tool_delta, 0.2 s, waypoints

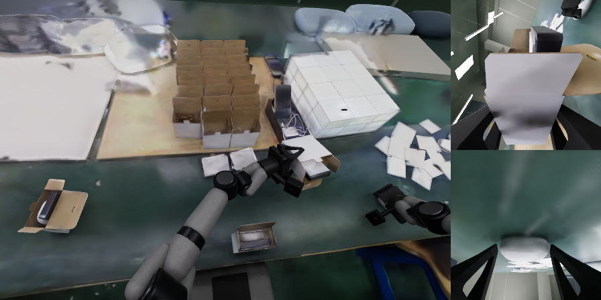R 683 675 190, 45 85 28, -52 -1 86, 75. L 273 507 276, 92 4 40, 11 93 -35, 51. Camera 694, 8 87 49, 100 -10 0

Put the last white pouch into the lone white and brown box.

R497501495500500498473 L500500499500500500497
